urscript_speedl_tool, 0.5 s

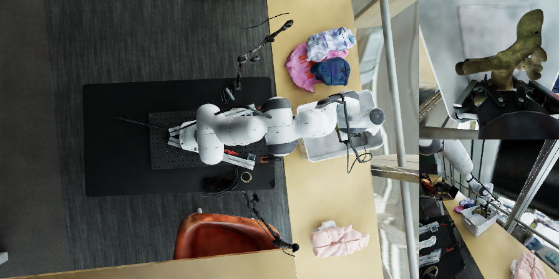R 692 1869 120, 0 100 0, -22 0 98, 67. Camera 2008, 1 100 2, 100 -1 0

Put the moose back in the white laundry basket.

speedl(in_tool([0.001, -0.001, 0.135, 0.00, 0.00, 0.00]), a=5)
rq_move(175)
